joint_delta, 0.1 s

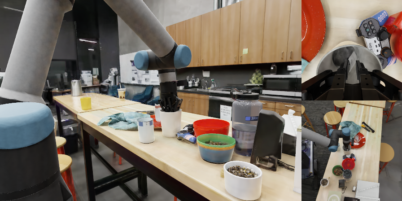R joints -189 -69 105 -126 -95 2, 577 26 91, -2 -9 -100, -18 -98 9, 16. Camera -105 -403 291, 77 61 -15, 62 -79 -5

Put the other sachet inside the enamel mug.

R528511485511420529500
